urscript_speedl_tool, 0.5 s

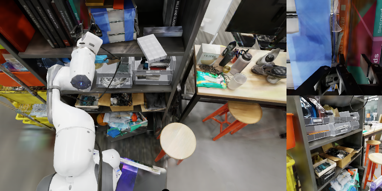R -258 421 626, -11 0 99, -99 -2 -11, 32. Camera 1055, 0 87 49, 100 0 0

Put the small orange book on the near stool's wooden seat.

speedl(in_tool([-0.001, -0.001, 0.000, 0.01, 0.00, 0.00]), a=5)
rq_move(162)
